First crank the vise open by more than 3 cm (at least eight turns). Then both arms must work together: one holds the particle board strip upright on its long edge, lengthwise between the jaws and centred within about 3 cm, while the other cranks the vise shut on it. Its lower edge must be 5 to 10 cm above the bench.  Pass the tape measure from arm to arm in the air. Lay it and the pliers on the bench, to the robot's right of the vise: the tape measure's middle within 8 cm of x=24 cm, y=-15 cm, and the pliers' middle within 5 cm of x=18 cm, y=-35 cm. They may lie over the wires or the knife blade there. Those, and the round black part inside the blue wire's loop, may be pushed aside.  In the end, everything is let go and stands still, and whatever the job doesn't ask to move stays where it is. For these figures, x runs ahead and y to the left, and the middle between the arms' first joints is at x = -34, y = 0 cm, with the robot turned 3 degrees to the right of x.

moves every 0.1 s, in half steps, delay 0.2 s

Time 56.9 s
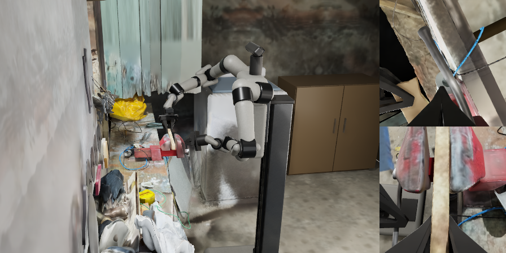C520 R477683711511577437401500484016e534624804 L490702714406527518517588457000e565666632

L513566421496478504500
L517542399495482509500
L519526383496484514500
L520492375498488518500
L519464379500494520500
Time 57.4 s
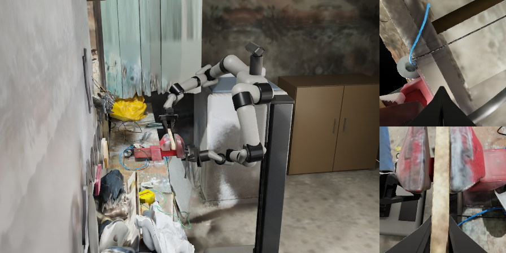C520 R477683711511577437401500484016e534624804 L492714699402521506517589458000e572670632

L515414401500502522500
L509384418500508520500
L496362467502514516500
L487356505501518512500e498412449
L481370558499522506500e483444476
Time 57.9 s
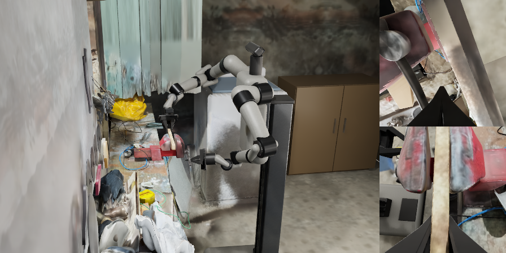C520 R477683712511577437401500484016e534624804 L497696675400507507503592460000e579656617

L480390590500522502500
L474434624501518494500
L470464644501514492500
L475518638501508488500e429580575
L481564619500502484500e440582584
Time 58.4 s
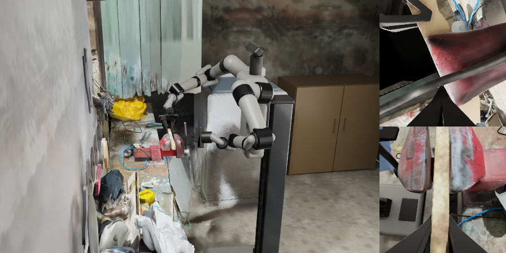C520 R477683712511577437401500484016e534624804 L492677695403511521501591459000e574649615

L487602577498496484500
L493620544498490484500
L503620494498484486500
L510606465497480490500
L513578437496480500500
